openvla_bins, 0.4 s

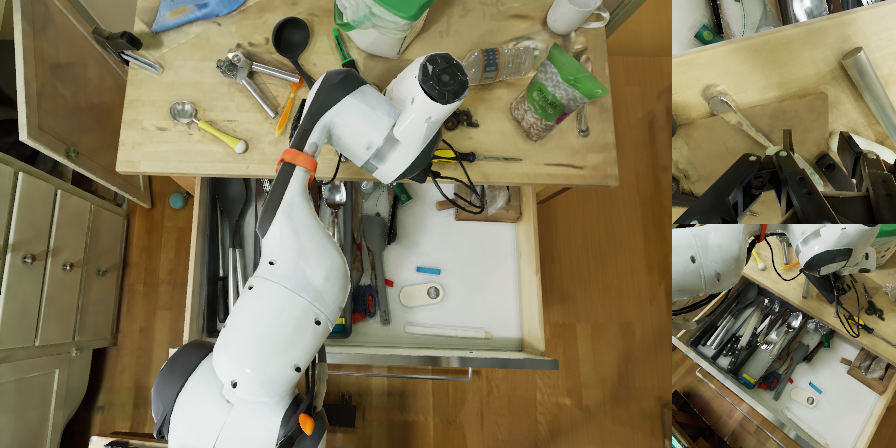R 82 -187 901, -15 -2 99, -94 -31 -15, 44. Camera 1127, 0 -19 -98

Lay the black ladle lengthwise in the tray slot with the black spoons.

97 121 130 123 133 72 127
